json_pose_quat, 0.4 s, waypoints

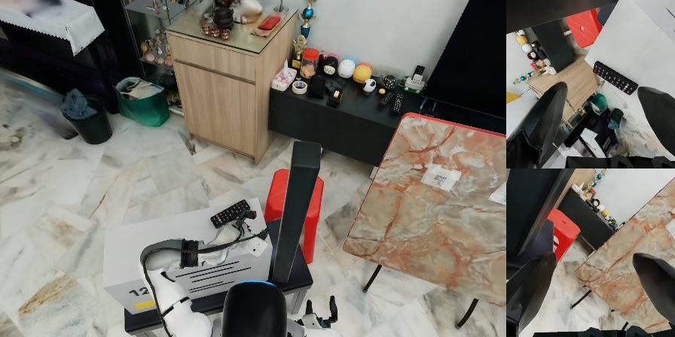R 211 -206 262, 99 -5 -12, 4 -77 64, 76. L 327 61 546, 64 -16 -75, -57 55 -61, 75. Camera -144 6 1383, 63 4 -77, 8 -100 1
{"right": {"position": [0.211, -0.206, 0.262], "rotation": [0.242, 0.709, 0.236, 0.618], "gripper": 0.076}, "left": {"position": [0.327, 0.061, 0.546], "rotation": [0.271, -0.416, 0.838, -0.227], "gripper": 0.075}}

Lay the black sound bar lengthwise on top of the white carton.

{"right": {"position": [0.194, -0.187, 0.337], "rotation": [0.129, 0.616, 0.189, 0.754]}, "left": {"position": [0.287, 0.028, 0.572], "rotation": [0.423, -0.208, 0.862, -0.189], "gripper": 0.076}}
